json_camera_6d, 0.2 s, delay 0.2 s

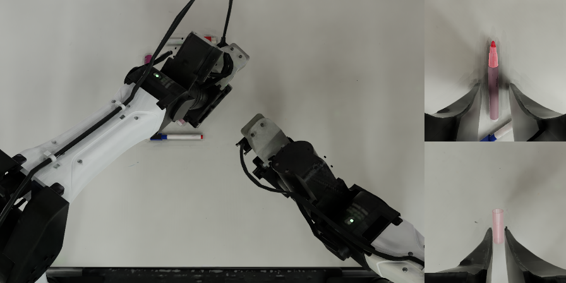R 119 30 700, -34 -43 84, 69 -72 -9, 12. L -30 -71 762, 29 -12 95, 71 69 -13, 29. Camera 752, 0 -19 -98
{"right": {"position": [0.119, 0.030, 0.700], "rotation": [-0.645, -0.544, -0.537, 0.686, -0.721, -0.094], "gripper": 0.012}, "left": {"position": [-0.030, -0.071, 0.762], "rotation": [0.640, -0.712, -0.288, 0.712, 0.691, -0.128], "gripper": 0.029}}

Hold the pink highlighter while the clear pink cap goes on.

{"right": {"position": [0.119, -0.019, 0.697], "rotation": [-0.784, -0.142, -0.604, 0.405, -0.854, -0.325], "gripper": 0.000}, "left": {"position": [-0.030, -0.071, 0.762], "rotation": [0.641, -0.713, -0.285, 0.712, 0.691, -0.128], "gripper": 0.030}}
